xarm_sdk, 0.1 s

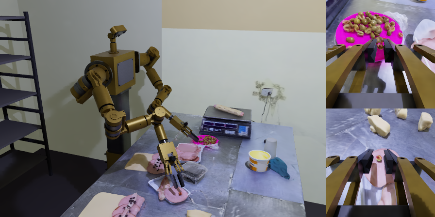R 597 -579 69, 53 -55 -64, -71 -70 1, 23. L 540 40 23, 81 1 -59, 8 -99 10, 14. Camera 932 -1743 914, -32 88 -34, 94 34 0
right.set_servo_cartesian([596.8, -579.1, 68.7, 179.1, -50.1, -44.9])
right.set_gripper_position(213)
left.set_servo_cartesian([540.0, 39.9, 23.4, 170.3, -53.0, 12.6])
left.set_gripper_position(128)

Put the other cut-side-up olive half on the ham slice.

right.set_servo_cartesian([596.7, -579.0, 68.6, 179.2, -50.1, -44.9])
right.set_gripper_position(216)
left.set_servo_cartesian([539.7, 39.8, 23.8, 169.5, -53.0, 13.7])
left.set_gripper_position(189)
